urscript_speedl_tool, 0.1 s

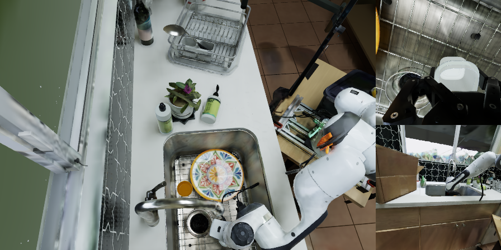R 169 1154 39, 1 100 2, 41 1 -91, 73. Camera 1219, 0 89 45, 100 0 0

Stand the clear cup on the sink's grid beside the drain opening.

speedl(in_tool([-0.007, 0.002, -0.022, 0.00, 0.00, 0.00]), a=5)
rq_move(43)
